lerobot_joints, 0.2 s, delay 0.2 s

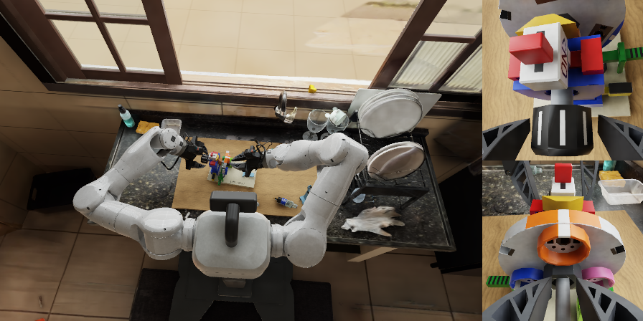R joints 32 -66 -71 -108 97 -31 18, 385 25 118, 12 86 -49, 99 -13 0, 20. L joints 35 -21 -32 -110 -18 21 -65, 400 161 116, 15 -51 -84, -96 11 -24, 64. Camera -178 -25 1209, 47 2 -88, 6 -100 1
{"right_j1.pos": 32.0, "right_j2.pos": -66.1, "right_j3.pos": -71.4, "right_j4.pos": -108.3, "right_j5.pos": 97.3, "right_j6.pos": -30.9, "right_j7.pos": 18.3, "right_grip.pos": 23, "left_j1.pos": 34.8, "left_j2.pos": -21.2, "left_j3.pos": -31.7, "left_j4.pos": -110.4, "left_j5.pos": -17.8, "left_j6.pos": 21.2, "left_j7.pos": -64.8, "left_grip.pos": 71}

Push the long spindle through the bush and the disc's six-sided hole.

{"right_j1.pos": 31.4, "right_j2.pos": -66.3, "right_j3.pos": -71.6, "right_j4.pos": -108.2, "right_j5.pos": 96.8, "right_j6.pos": -31.2, "right_j7.pos": 17.8, "right_grip.pos": 21, "left_j1.pos": 34.3, "left_j2.pos": -21.2, "left_j3.pos": -31.6, "left_j4.pos": -111.6, "left_j5.pos": -16.5, "left_j6.pos": 22.1, "left_j7.pos": -64.6, "left_grip.pos": 26}
